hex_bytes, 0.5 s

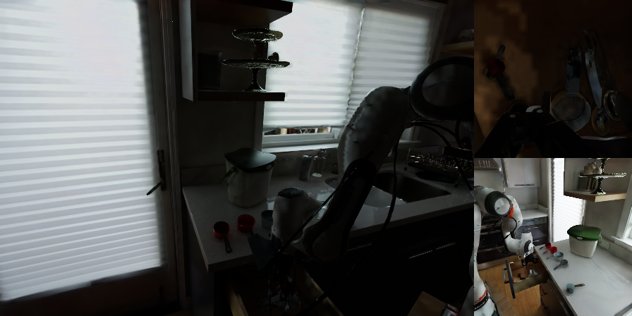R 152 614 580, -1 100 1, -18 -1 98, 69. Camera 543, 1 29 96, 100 -3 0

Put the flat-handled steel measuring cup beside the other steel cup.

7FE7F88018008008003AB
